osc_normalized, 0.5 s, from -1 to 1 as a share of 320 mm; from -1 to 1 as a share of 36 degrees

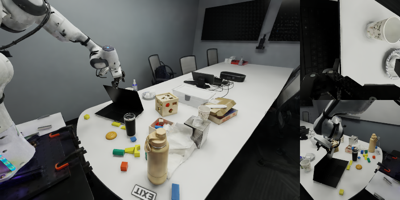R 641 360 223, 32 35 -88, 83 35 44, 88. Camera 186 -574 585, 57 69 -44, 77 -64 -1

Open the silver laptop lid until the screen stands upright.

[0.151, 0.065, 0.010, 0.000, 0.000, 0.000, -1.00]
